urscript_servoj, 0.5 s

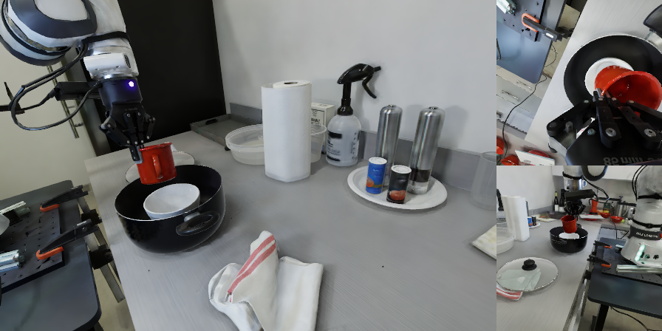R joints 9 -13 -25 -161 -38 144 77, 343 -121 192, -6 -23 -97, 87 46 -16, 4. Camera 250 -668 387, 51 74 -43, 79 -60 -9
servoj([0.1606, -0.2321, -0.4431, -2.8081, -0.6561, 2.5134, 1.3439])
rq_move(244)

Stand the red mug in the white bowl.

servoj([0.1344, -0.1525, -0.4567, -2.7827, -0.6978, 2.5906, 1.3795])
rq_move(255)
